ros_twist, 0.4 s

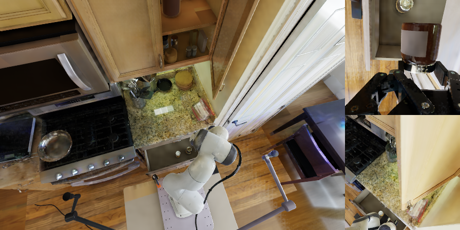R 364 -327 -21, 11 -2 -99, 99 10 11, 54. Camera 4 59 1400, 42 -11 -90, -25 -97 0

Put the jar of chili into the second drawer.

twist: {linear: {x: 0.000, y: -0.004, z: -0.030}, angular: {x: 0.02, y: -0.03, z: -0.08}}
gripper: {position: 0.015}
